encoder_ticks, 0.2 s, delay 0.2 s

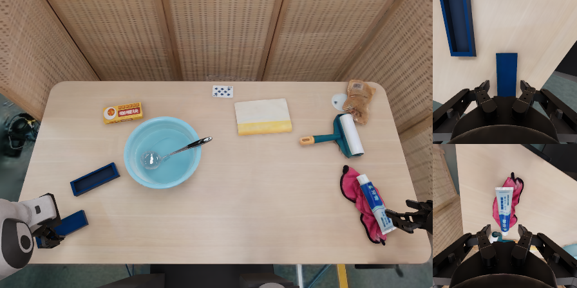R joints -30 0 -33 -145 45 140 16, 264 -625 136, 43 15 -89, -34 94 0, 66. L joints -2 -4 38 -171 10 168 46, 263 419 43, 1 0 -100, -90 -43 -1, 74. Camera 177 -84 899, 38 -2 -93, -4 -100 0
1706,2052,1671,395,2555,3639,2229,66,2030,2004,2482,98,2159,3965,2573,74

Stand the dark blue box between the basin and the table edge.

1706,2052,1671,395,2555,3639,2229,66,1974,1927,2397,198,2183,3790,2416,74
